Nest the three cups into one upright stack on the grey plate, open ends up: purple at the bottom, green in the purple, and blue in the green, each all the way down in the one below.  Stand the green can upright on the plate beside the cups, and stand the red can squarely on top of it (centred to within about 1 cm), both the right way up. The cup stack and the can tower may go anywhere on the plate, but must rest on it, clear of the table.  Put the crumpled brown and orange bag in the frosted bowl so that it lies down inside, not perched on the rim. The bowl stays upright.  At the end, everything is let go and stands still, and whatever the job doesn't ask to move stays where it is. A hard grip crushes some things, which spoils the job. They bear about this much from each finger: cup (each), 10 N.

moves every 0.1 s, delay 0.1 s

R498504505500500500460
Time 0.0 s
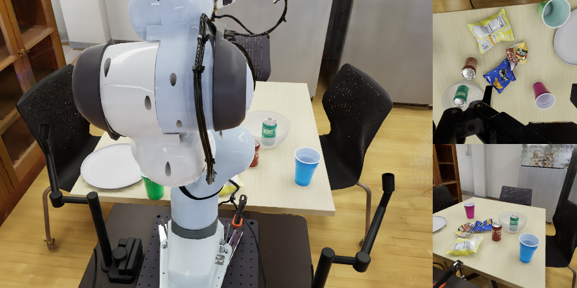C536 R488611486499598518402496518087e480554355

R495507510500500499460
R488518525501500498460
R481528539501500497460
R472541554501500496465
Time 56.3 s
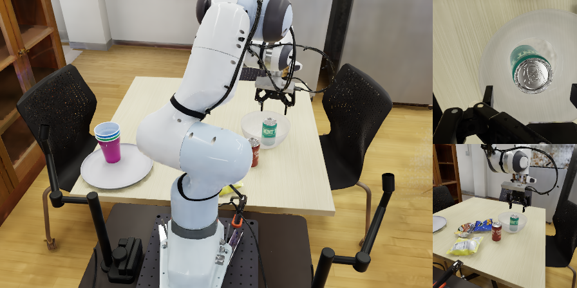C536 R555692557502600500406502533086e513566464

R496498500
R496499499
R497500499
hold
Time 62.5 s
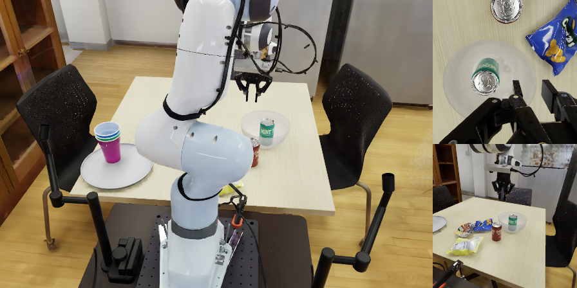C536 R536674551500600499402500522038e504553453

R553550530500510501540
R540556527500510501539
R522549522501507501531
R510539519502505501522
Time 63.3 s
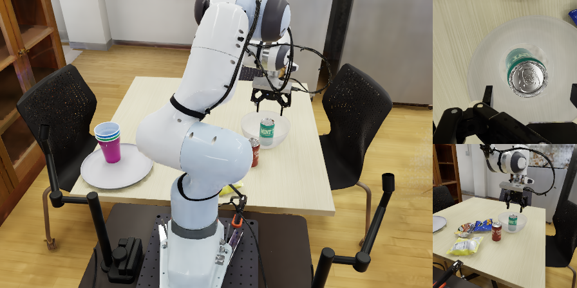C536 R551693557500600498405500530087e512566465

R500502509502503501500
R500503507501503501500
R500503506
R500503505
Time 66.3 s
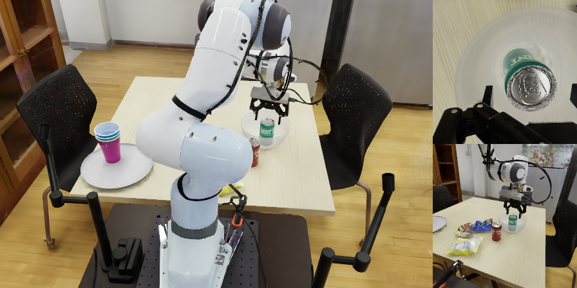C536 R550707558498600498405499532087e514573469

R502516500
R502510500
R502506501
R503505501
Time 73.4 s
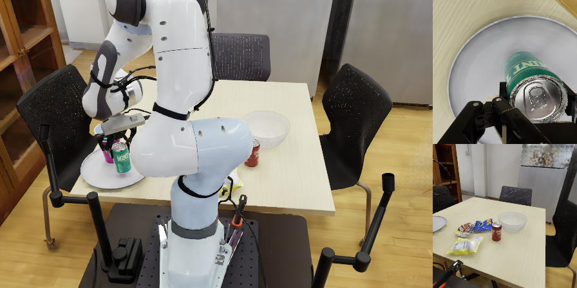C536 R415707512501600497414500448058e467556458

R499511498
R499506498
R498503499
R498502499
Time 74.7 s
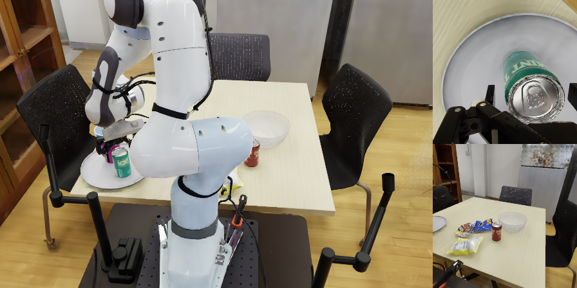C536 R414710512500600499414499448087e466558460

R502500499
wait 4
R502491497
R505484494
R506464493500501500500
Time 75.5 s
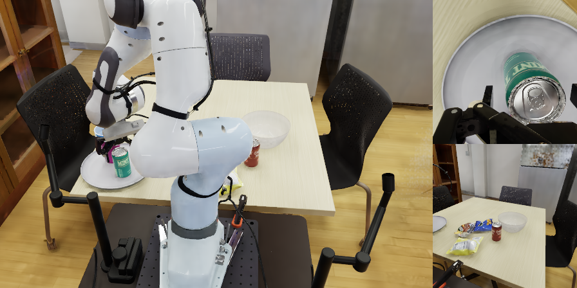C536 R415710512500600500414500448087e467556458

R508446493500502500500
R520435499499506500500
R534431505498507499500
R560440507498511499500
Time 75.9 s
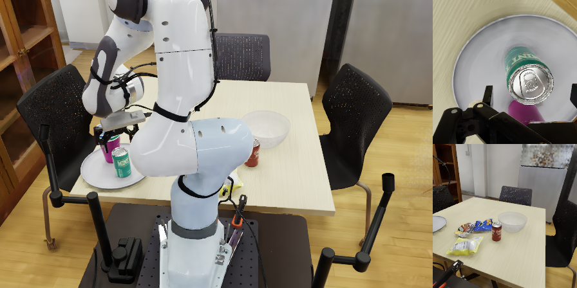C536 R417695513499600501412500453087e471550450

R578452506498513499500
R591467503497516499500
R596477501497517500500
R597484501497518500500
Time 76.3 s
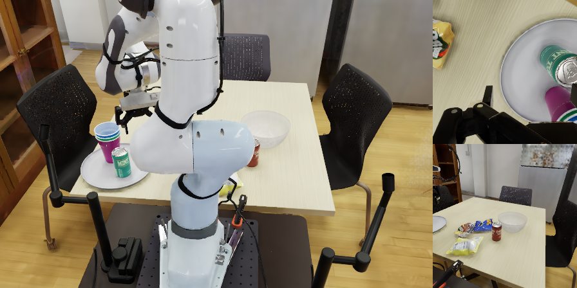C536 R442684517500600501405501469087e478542438

R595488502498519501500
R593491503498520501500
R591493504498521501500
R590496506498521501500
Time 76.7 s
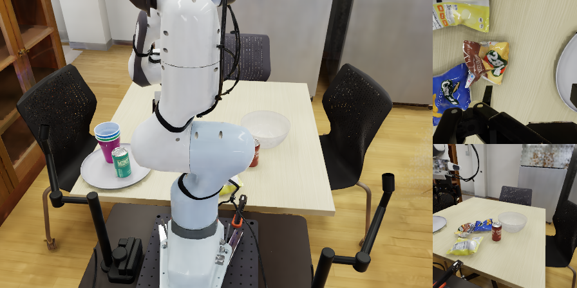C536 R472681519501600501400501492087e484540433

R589498507498520502500
R589501508498519502500
R589503511498519502500
R588508515498517503500
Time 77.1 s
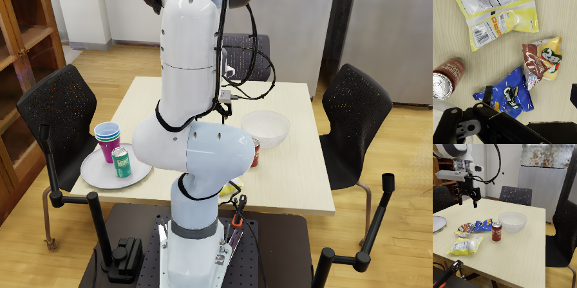C536 R501681520502600501401502515087e490540433

R588514518498515503500
R578525518497512503500
R568533518497510503500
R544536516497505503500
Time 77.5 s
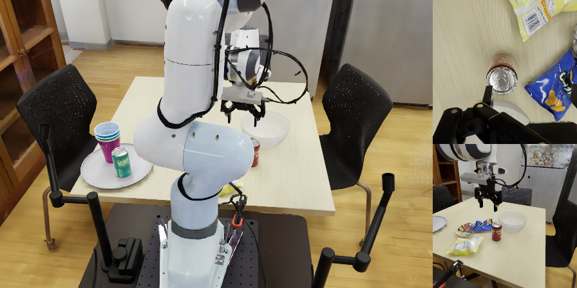C536 R527684521503600501405502531087e496542437

R524536516498502503500
R509527515499500503500
R502518513500499503500
R500510511500499503500
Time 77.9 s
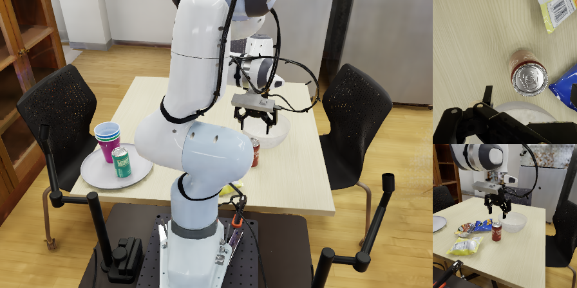C536 R533691522502600499406502534087e501546444

R500505510501498503500
R500504509501498503500
R500504508500498503500
R500505506
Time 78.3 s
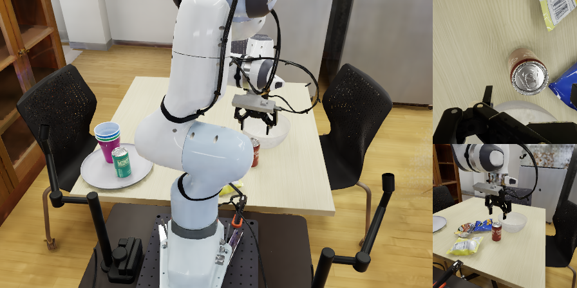C536 R533691524501600500406501534087e501547446

R499505504
R499504502
hold
hold
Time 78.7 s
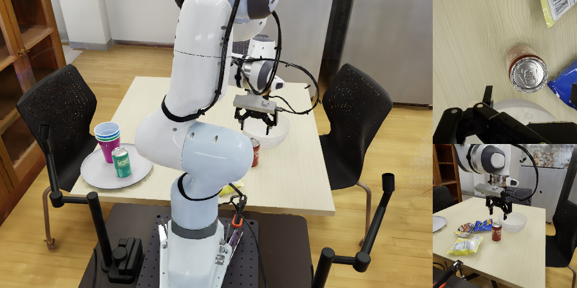C536 R533693525500600500405500533087e502548447

R499498498
R499497497
R499497498
R499497498
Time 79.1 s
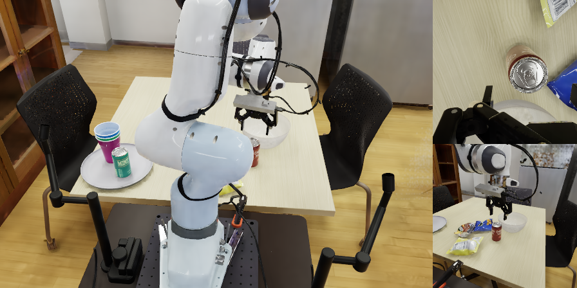C536 R533693525499600499405500533087e502548447

R500497498
R500497498
R500497498
R500497499
R500498499
R500498498
R499499498
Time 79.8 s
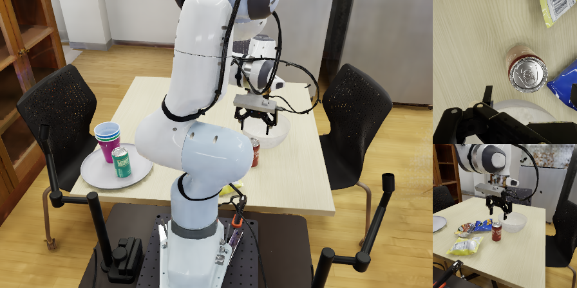C536 R533693525499600499405500533087e502548447

R499500498
R499501498
R499501498
R499501498
hold
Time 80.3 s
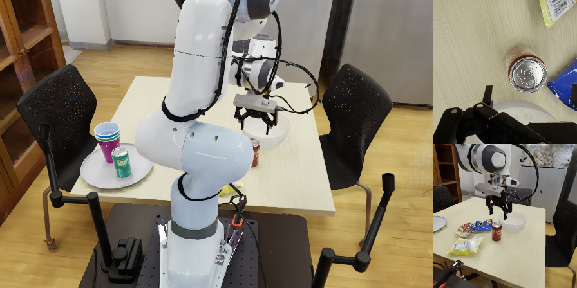C536 R533693525499600499405500533087e502548447

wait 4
R500504504
R500508506
R500520508
R499532509
R499542509
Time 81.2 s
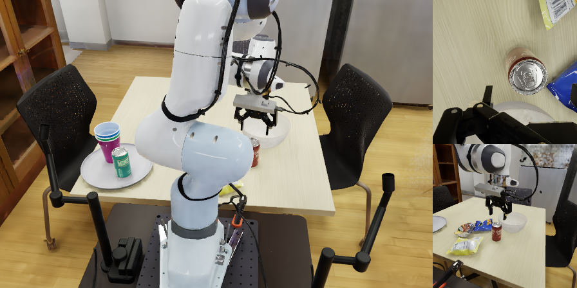C536 R533694524499600499405500532087e503549448

R499548509
R500545508
R500539509
R500530507
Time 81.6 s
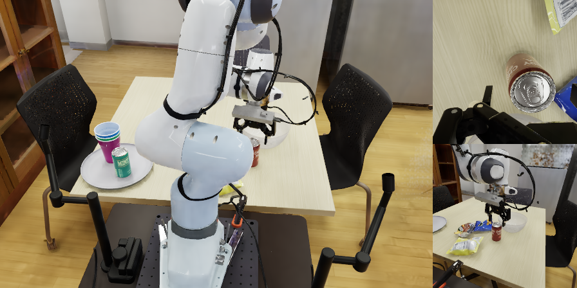C536 R532705523499600498405500532087e505553453

R499522505
R500515506
R500511507
R500509507
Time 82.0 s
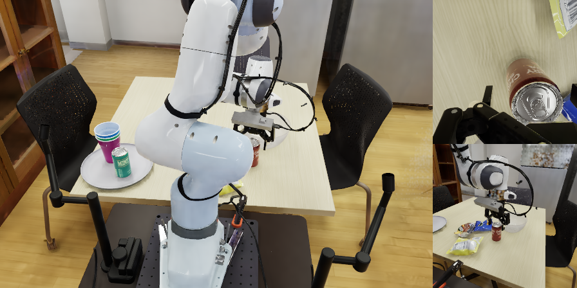C536 R532708523499600498405500532087e506555456

R500509507
R500509507
R500508506
R500506506501501499460
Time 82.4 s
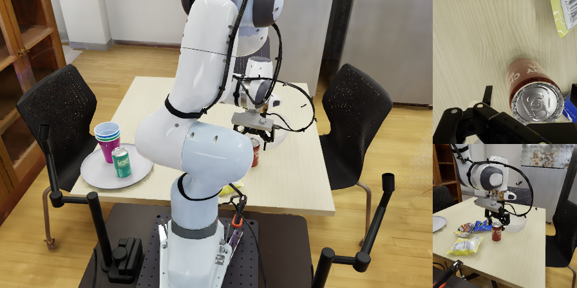C536 R532709523499600499405500532087e506556457

R500504505501501499460
R500501503500501499460
R501500501500500500460
R502498499500500500460
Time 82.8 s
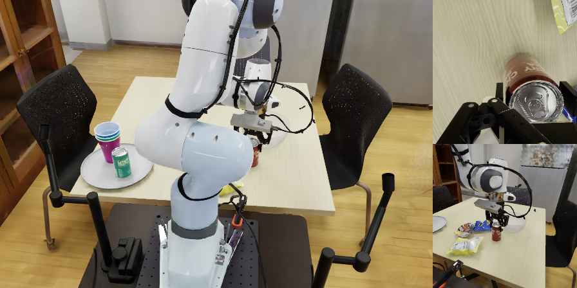C536 R531711525500600500405500533058e506557458

R502498498500500500460
R502498498500500500460
R502498498500500500460
R502498498
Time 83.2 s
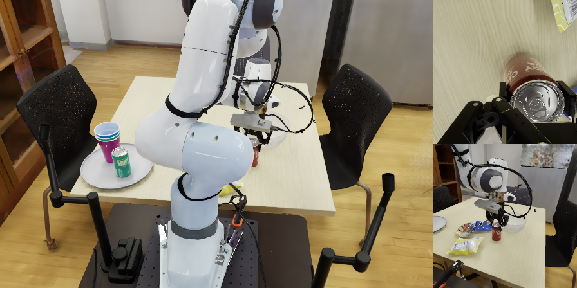C536 R532711525500600500406500533058e506557458

R501498498
R500498499
R499498499
R499498499
R499498499
R499498499
R499498499
R499498499
R499498499
R499498499
R499498499
R499498499
R499498499
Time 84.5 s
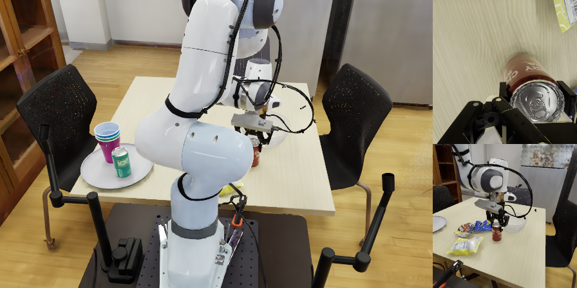C536 R532711525500600500406500533058e506557458

R499498499
hold
hold
hold
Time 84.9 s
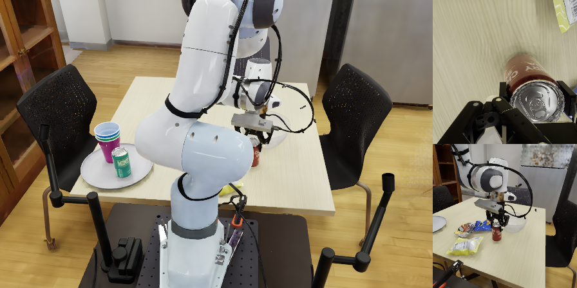C536 R532710524500600500405500533058e506557458

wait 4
R499495497
R498489493
R498472493
R497456492
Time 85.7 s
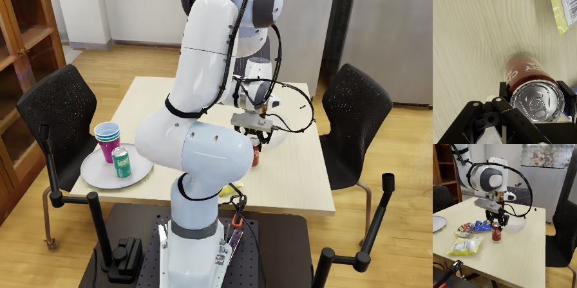C536 R532708524500600500406500533058e505554455

R492445498500498500490
R486441502500496500490
R463444498500492500490
R443449493500489499490
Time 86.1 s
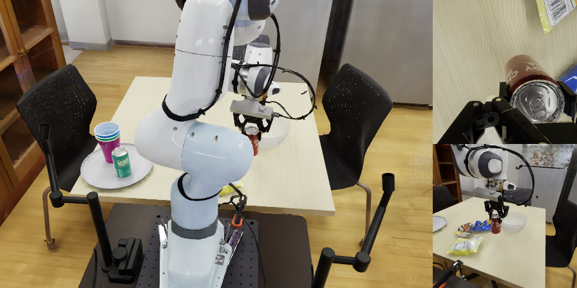C536 R529693524499600500405499530058e500548446

R425457488499486499490
R416462484499483498490
R414466483500482498490
R416468483500482498490
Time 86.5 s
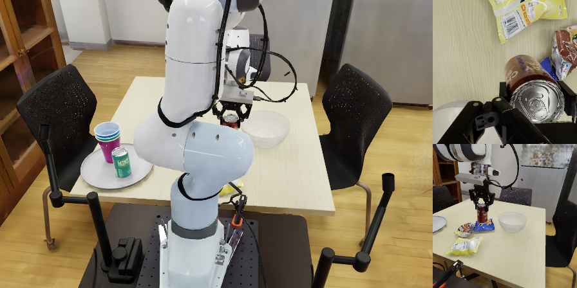C536 R504681522498600499401498512058e492541435

R417470484501481498490
R417472485501481498490
R416473486501481499490
R414474487501481499490
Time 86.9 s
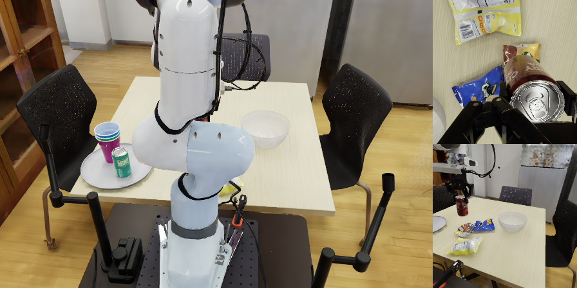C536 R478674518500600499401499489058e485538426

R414475489501481499490
R413476490501481500490
R412478491501482500490
R410478494500482500490
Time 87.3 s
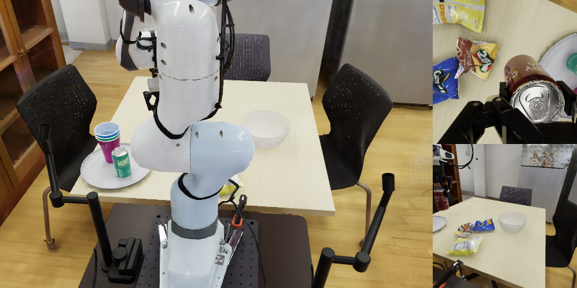C536 R452668513500600500405500467058e480537420

R410482496500485500490
R410486498500487500490
R420499501500491501490
R431511504499493500490
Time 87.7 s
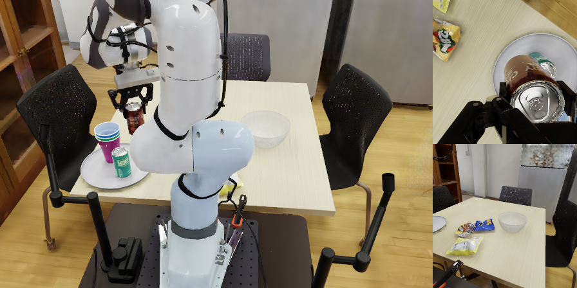C536 R427662509500600501413500451058e476537420

R454519508499497500490
R471523512
R483518515
R487512517
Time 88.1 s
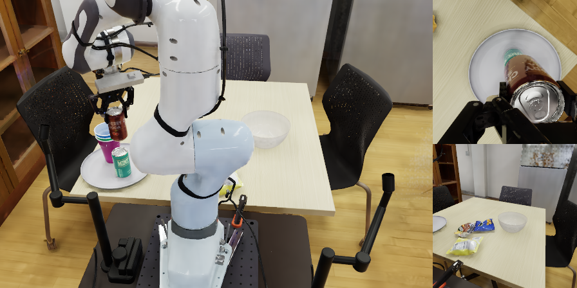C536 R418667507501600498415499447058e474538425

R489506516
R490502516503502500490
R490501516503502500490
R490501516503502500490
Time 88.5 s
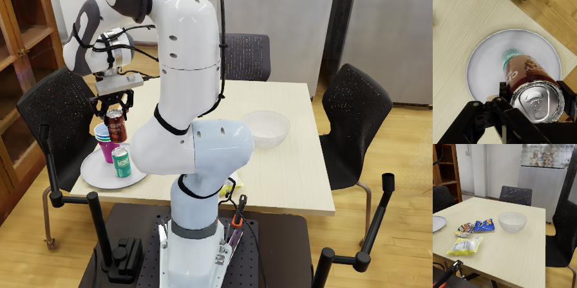C536 R418668508501600498415500447058e474539428

R491502513
R493503508
R496503504
R498502501
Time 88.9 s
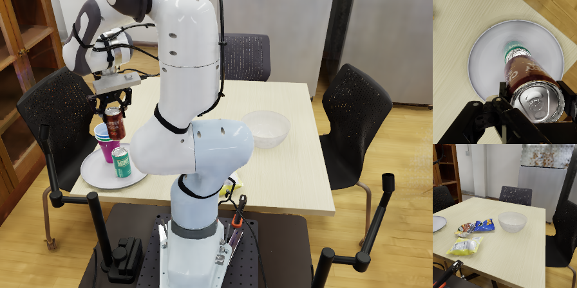C536 R415668511500600500414500449058e474540430

hold
R501498499
R502498499
R502498499
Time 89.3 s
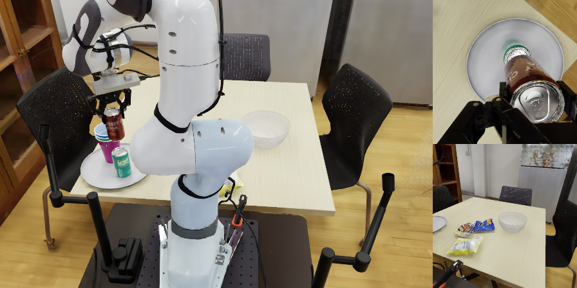C536 R415669511500600500414500449058e473540431

R502498499
R502498499
R502498498
R502498498
R502498498
R502498498
R502499498
R502500498
R502500497
R502501498
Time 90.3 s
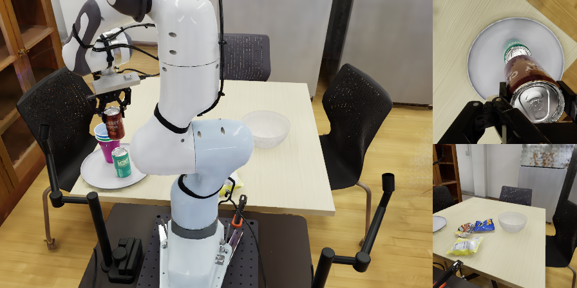C536 R415668511500600500414500449058e474540431

R501500498
hold
hold
hold
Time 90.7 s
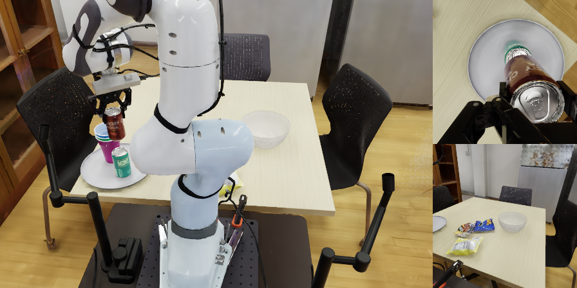C536 R416668511501600500414501449058e473540431

hold
R497505502
R495509505
R494519506
R493529507
R493535506
R494537505
R495533504
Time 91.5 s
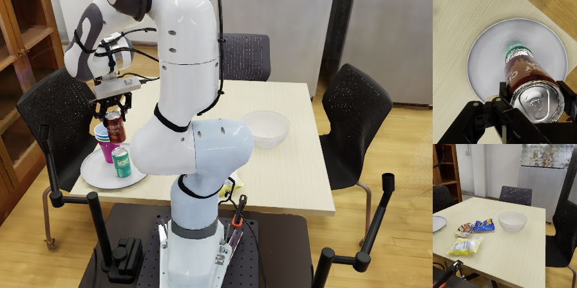C536 R415674511501600500415501448058e473541435

R496528504
R497521501
R499516499
R499512499
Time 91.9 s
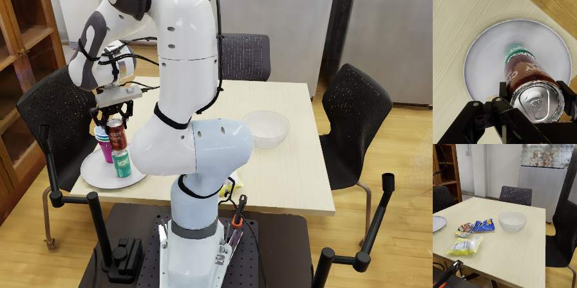C536 R416680511501600500415501448058e472543439

R498508500
R497507502
R497506503
R497506503
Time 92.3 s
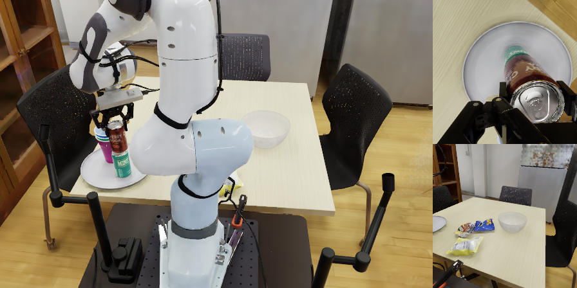C536 R416681510501600499415501448058e472543439

R497506503
R497506502
R498505502
R498503502
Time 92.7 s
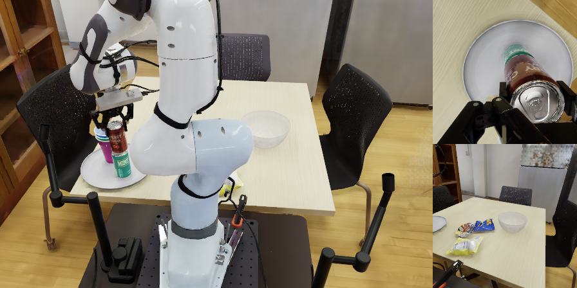C536 R415682511501600500414501449058e472543440

R499501502
R499499502
R499498502
R498498502
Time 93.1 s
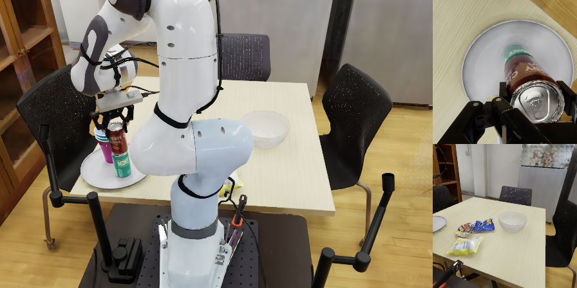C536 R415683511500600500414500449058e472544440

R499499501
hold
hold
hold
R500500499499500500528
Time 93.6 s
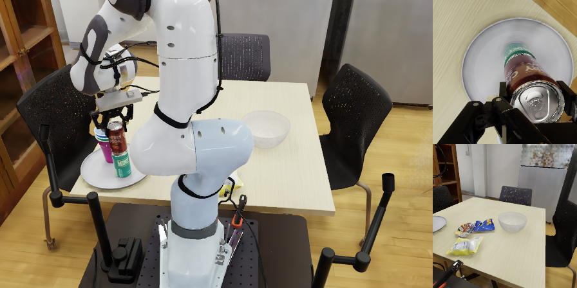C536 R415682511500600500414500449058e472544440

R500500499499500500528
R500500500499500500528
R501500499499500500522
R501501497499500500513
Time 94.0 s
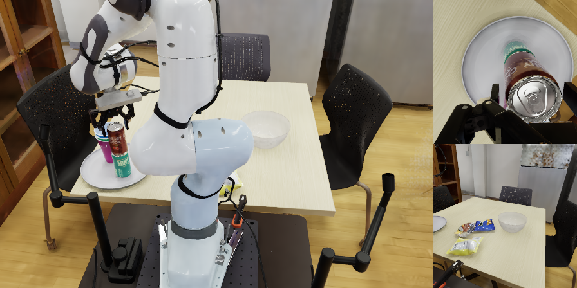C536 R415682512500600501414500449083e472544440

R502502497
R502502497
R501501497
R501501498
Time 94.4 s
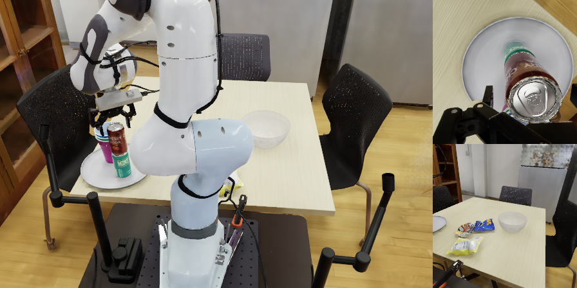C536 R415682511500600500414500449087e472544440

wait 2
R502494496
R504488493
R506471493500498500500
R508455493500497500500
